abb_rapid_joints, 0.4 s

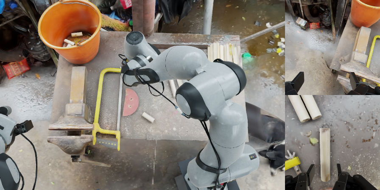R joints -1 27 17 -121 -12 146 64, 557 -149 50, 0 0 -100, -66 -75 0, 48. L joints 3 -64 7 -160 2 123 6, 344 355 397, 47 -2 -88, 1 -100 3, 90. Camera 3 -8 1372, 31 -10 -95, -30 -95 0
T_ROB_R: MoveAbsJ [-1.4,26.6,16.5,-121.0,-11.6,146.0,64.2], vmax, fine, tool0;
T_ROB_R: g_MoveTo 47.8;
T_ROB_L: MoveAbsJ [3.2,-64.3,7.5,-160.2,2.4,123.1,5.7], vmax, fine, tool0;
T_ROB_L: g_MoveTo 89.6;

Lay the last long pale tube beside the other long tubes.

T_ROB_R: MoveAbsJ [-1.3,26.9,16.6,-120.5,-11.6,145.9,64.2], vmax, fine, tool0;
T_ROB_R: g_MoveTo 48.0;
